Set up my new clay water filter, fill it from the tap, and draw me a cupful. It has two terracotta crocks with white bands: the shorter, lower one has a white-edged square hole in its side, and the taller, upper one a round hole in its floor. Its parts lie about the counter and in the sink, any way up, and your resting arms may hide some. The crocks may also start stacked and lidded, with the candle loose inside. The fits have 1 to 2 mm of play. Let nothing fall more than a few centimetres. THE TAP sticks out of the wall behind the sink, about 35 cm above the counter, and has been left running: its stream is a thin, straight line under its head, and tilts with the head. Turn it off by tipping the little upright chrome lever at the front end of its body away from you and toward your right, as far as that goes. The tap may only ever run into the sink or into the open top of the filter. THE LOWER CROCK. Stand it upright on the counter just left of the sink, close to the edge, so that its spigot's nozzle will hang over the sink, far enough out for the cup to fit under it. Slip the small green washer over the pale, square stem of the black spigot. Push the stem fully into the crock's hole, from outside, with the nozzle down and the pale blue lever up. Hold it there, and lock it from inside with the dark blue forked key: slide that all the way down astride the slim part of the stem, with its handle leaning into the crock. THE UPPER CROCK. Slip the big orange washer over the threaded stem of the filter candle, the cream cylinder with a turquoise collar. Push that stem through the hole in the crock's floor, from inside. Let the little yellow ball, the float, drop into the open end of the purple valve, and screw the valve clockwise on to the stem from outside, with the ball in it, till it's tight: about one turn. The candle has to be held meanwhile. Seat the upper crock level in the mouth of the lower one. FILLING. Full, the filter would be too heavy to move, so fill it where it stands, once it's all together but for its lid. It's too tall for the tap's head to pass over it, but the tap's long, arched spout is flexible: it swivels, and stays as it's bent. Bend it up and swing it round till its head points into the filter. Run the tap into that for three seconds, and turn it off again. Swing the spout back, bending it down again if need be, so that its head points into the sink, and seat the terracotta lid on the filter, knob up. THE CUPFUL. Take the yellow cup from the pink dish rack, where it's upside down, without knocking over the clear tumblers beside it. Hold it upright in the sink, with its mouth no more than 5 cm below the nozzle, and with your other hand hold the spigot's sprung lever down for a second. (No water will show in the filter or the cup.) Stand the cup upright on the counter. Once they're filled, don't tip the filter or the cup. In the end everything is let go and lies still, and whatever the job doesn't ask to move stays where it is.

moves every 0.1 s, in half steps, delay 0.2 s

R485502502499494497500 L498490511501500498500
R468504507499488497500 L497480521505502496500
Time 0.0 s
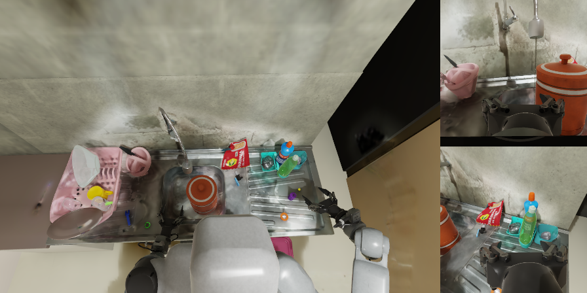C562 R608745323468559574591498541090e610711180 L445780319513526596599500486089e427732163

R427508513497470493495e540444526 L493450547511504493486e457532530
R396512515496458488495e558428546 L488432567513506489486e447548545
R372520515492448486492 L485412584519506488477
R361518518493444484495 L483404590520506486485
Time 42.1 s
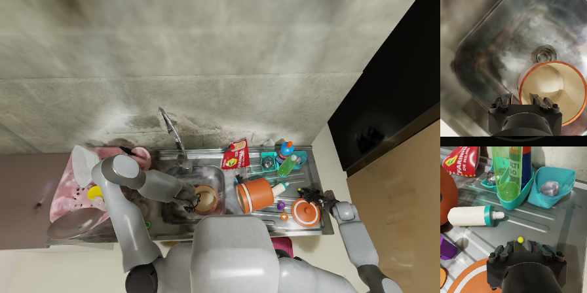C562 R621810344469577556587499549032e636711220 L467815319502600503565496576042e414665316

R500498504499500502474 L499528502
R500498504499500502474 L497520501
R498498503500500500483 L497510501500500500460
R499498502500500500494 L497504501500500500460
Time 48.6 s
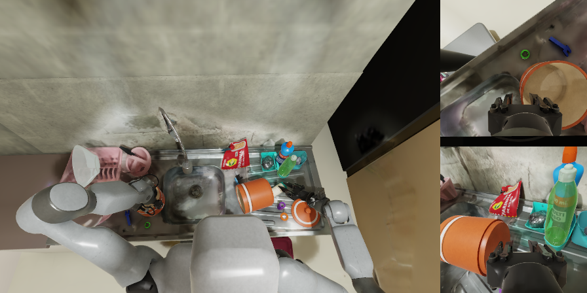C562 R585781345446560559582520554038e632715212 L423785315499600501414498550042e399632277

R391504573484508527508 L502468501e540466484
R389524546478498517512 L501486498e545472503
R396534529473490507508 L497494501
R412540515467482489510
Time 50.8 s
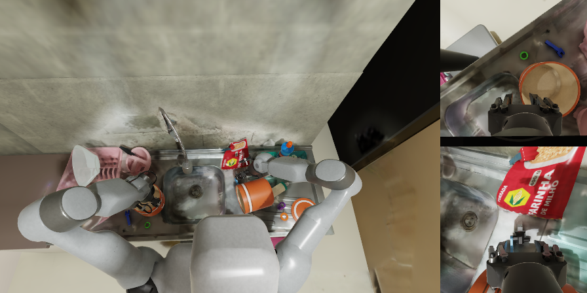C562 R534803360472595512589520541065e602664310 L423776315499600501414498550042e411622273

R495530497
R497516498
R498510496
R498504499500498500473
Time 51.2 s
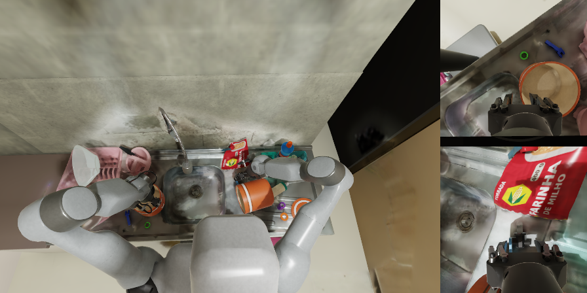C562 R532809361472595512589520542065e598666314 L423776315499600501414498550042e411622273

R499502497500498500473
R499502497500500500481
R499502497500500500489
R499502497500500500489
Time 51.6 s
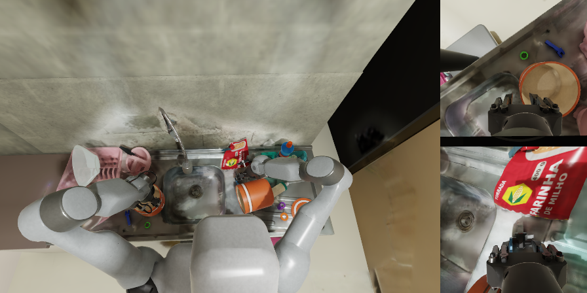C562 R532810361472595512588520542050e597667314 L423776315499600501414498550042e411622273

R499502497499500502489
hold
Re492496502
Re491494504
hold
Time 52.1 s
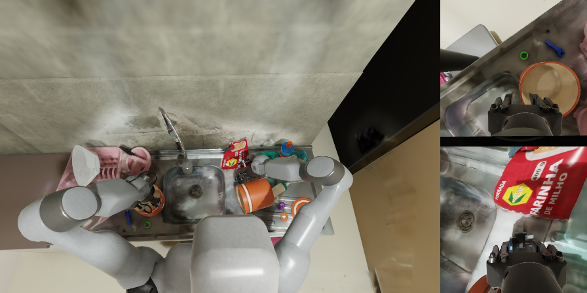C562 R532810361472595512588521542050e598667314 L423776315499600501414498550042e411622273

R502502497
R502502497
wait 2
R504494498 L511488497502504492500
R504484498 L523476497504510486500
R507460497 L546444497510520468500
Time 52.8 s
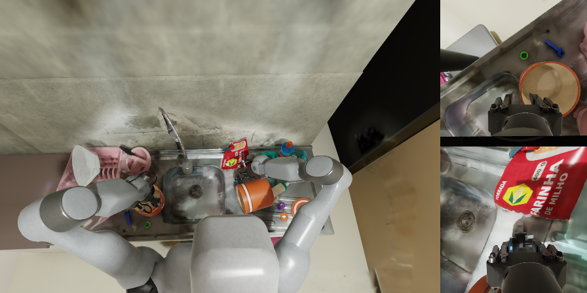C562 R532810361472595512588521542050e597666314 L423776315500600501414499551042e410622271

R505438503 L566420495513528452500
R479426504507496509490e511454469 L573402495516532442495
R451424504510492518490e514462469 L574396493519534441495
R419426484512484530490 L570394493519534441493
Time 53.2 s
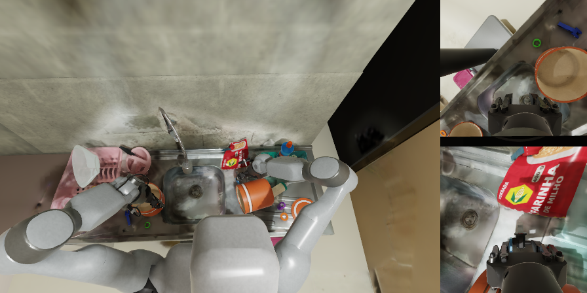C562 R532803359471595511588522543050e599662311 L435764312528596504427518565042e401622255

R396428471516480540490 L567394489519536441500
R396428445517476545490 L560400489518532443500e428568453
R405426429516474547490e574538453 L555406486517530447500e430572470
R413424423515476549490e573548452 L537434492513522463500
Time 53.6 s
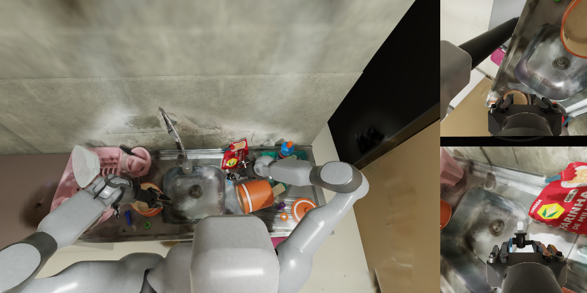C562 R515789355449585515575535556050e605659305 L452742309567574501459536584035e387630239

R414424421515476549490 L520458498509514477500
R420428415516476547490 L509480501506506490500
R420426415516476547490 L501494503
R424426413515474546490
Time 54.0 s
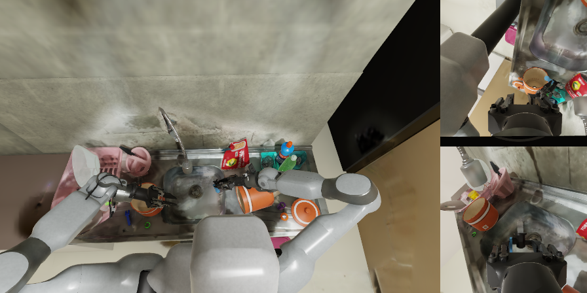C562 R497774339421561512548548574050e616667298 L459730306583556495480537591034e378640236

R424426413515474546490
R427428412516474544490e500558519
R429430409516474544490e492560530
R435430414514476543490
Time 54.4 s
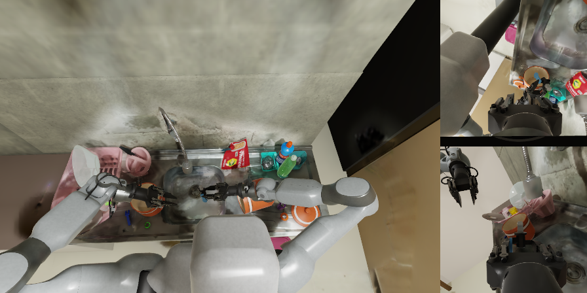C562 R482759322405530501517548586050e619676298 L459729306583555495481536591034e378641236

R438438416514476539490
R454456440510482527490
R470474461504488516490e487542518
R487488483502494508490e501530503
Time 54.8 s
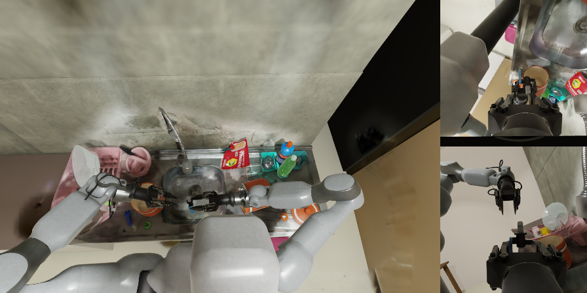C562 R469745306401503488490539591050e616685304 L459729306583556496481536591034e378641236

R496494495
R501500503
hold
hold
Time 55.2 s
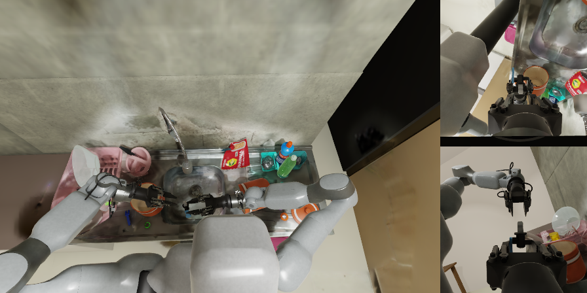C562 R466743302401497484484538591050e614690306 L459729307583556496481536591034e378641236

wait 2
L507504500
L512508500
L524516495500504500500
L534522494
L537522492
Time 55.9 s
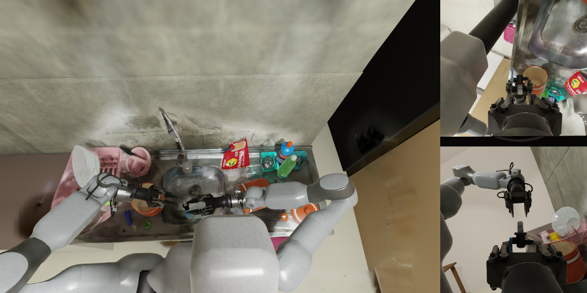C562 R467743302401497484484537591050e614690306 L460731307583556496480535591034e377641237

L536522491
L526516492
L517510491
L508504495497500501472
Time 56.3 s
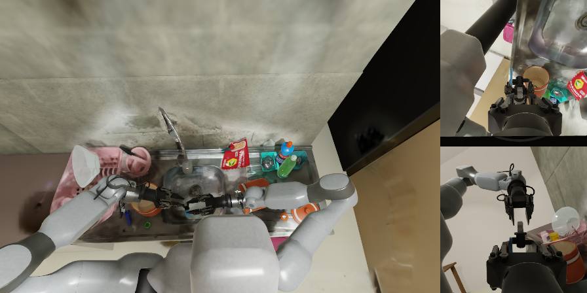C562 R467743302401497484484537591050e614690306 L466735307583556496481535592034e376643241

L505502496497500501472
L504500498500500500482
L504500498500500500494
L502500497498502499494
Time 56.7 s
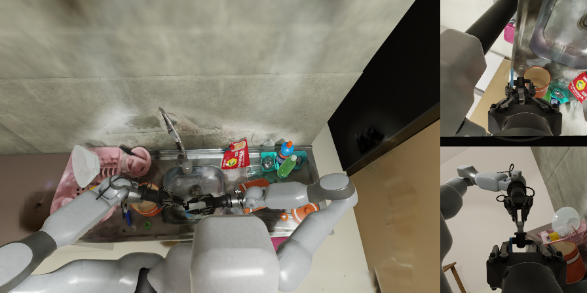C562 R467743302401497484484537591050e614690306 L468735306583556496481535592013e376643242

L502500497498502499494
hold
hold
hold
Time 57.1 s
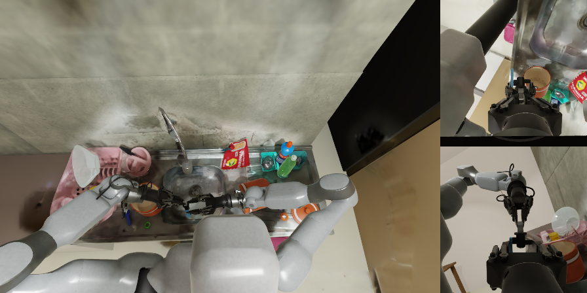C562 R467743303401497484484537591050e614690306 L468736306583556495481535592013e376643242

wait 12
R500498500500500500516 L496504502496494495490
R500498500500500500516 L491508504489488491490
R499498502502500501512 L477520512476474481490
Re510516492 L463528522468462472490
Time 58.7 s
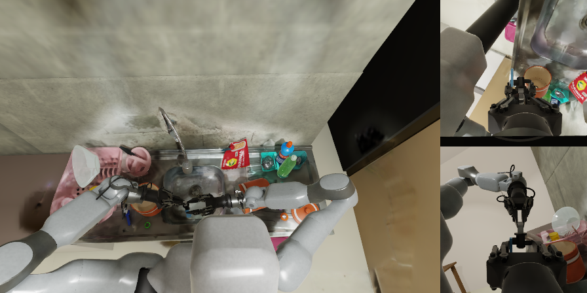C562 R467743302401497483484537591057e615690306 L468736306584554496480538590013e375645242

R511504502e520520482 L457538526461454468490
R522504506 L457540526459452467490
R541508513501502498500 L458544524460450465490
R557514518505504496500 L461546523460450465490
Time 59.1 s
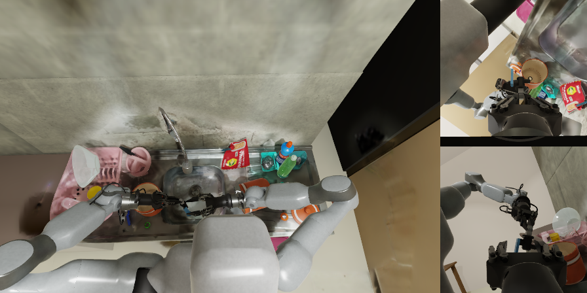C562 R468742302401497483483537591064e617692304 L462740310593535509469563571013e370652242

R554554551525518485485 L466550522460450465490
R543592577541528473485e535512453 L468550523460450465490
R498576573540526475482e506516494 L477552523461450463490
R460552567536520479490 L488552523463450464490
